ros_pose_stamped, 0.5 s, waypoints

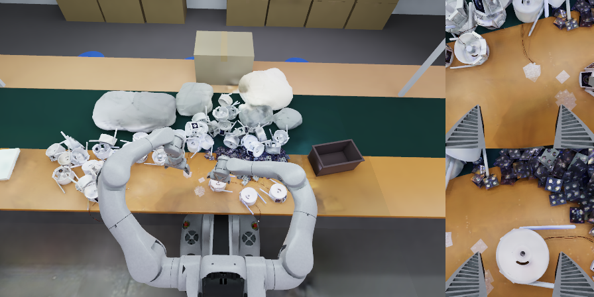R 545 24 77, 26 7 -96, -19 -97 -12, 119. L 541 250 191, 14 11 -98, -18 -98 -13, 118. Camera -92 16 1373, 55 -1 -83, 1 -100 2
right_pose: {position: {x: 0.5448, y: 0.0238, z: 0.0775}, orientation: {x: -0.985, y: 0.103, z: -0.129, w: 0.050}}
right_gripper: {position: 0.1191}
left_pose: {position: {x: 0.5414, y: 0.2496, z: 0.1911}, orientation: {x: -0.991, y: 0.094, z: -0.067, w: 0.060}}
left_gripper: {position: 0.1184}

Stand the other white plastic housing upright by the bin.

right_pose: {position: {x: 0.5525, y: 0.0243, z: 0.0353}, orientation: {x: -0.986, y: 0.101, z: -0.126, w: 0.047}}
right_gripper: {position: 0.1200}
left_pose: {position: {x: 0.5415, y: 0.2498, z: 0.1911}, orientation: {x: -0.991, y: 0.094, z: -0.067, w: 0.060}}
left_gripper: {position: 0.1199}
